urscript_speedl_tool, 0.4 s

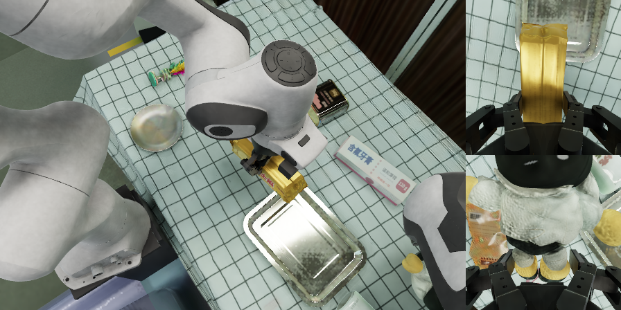R 376 680 105, -1 100 0, -100 -1 -2, 66. L 69 697 269, 0 100 0, -71 0 -70, 47. Camera 832, 0 93 37, 100 0 0

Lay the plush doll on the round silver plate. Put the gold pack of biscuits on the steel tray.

speedl(in_tool([0.001, 0.002, -0.004, 0.00, 0.00, 0.00]), a=5) # right
rq_move(175) # right
speedl(in_tool([0.252, 0.060, 0.005, -0.01, 0.00, 0.15]), a=5) # left
rq_move(114) # left
